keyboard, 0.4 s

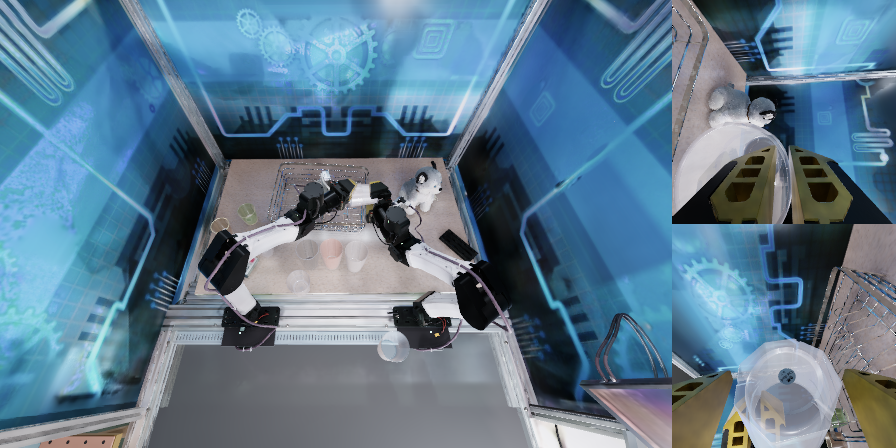R 118 707 538, -32 7 95, -2 100 -8, 93. L 61 671 545, 77 8 64, 10 -100 1, 10. Camera 953, 0 86 51, 100 0 0

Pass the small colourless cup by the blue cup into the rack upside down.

L> x10
